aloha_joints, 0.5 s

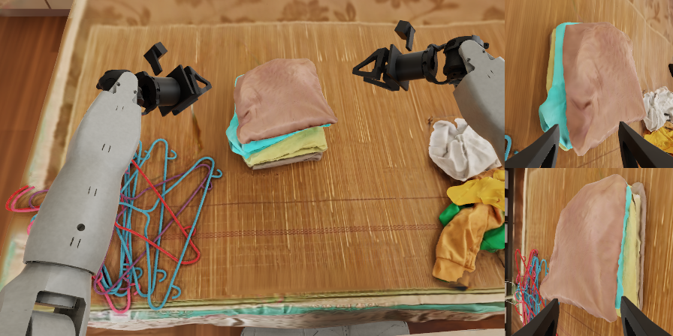R joints -27 -24 28 82 -102 -53 -30, 690 -73 246, 39 66 -64, 4 -71 -70, 50. L joints 20 47 -24 -82 106 53 -12, 663 309 243, 46 -62 -64, 4 -71 71, 49. Torso joints -446. Base. Head 0 65. Camera 157 245 914, 41 -6 -91, -7 -100 3
[0.356, 0.822, -0.411, -1.439, 1.843, 0.933, -0.209, 0.54, -0.469, -0.426, 0.488, 1.438, -1.775, -0.923, -0.517, 0.55, -0.446, 0.000, 0.000, 0.000, 0.000, 1.138]

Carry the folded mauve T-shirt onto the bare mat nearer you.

[0.356, 0.822, -0.411, -1.439, 1.843, 0.933, -0.210, 0.55, -0.469, -0.426, 0.488, 1.438, -1.775, -0.923, -0.517, 0.55, -0.446, 0.020, -0.011, 0.001, 0.000, 1.139]
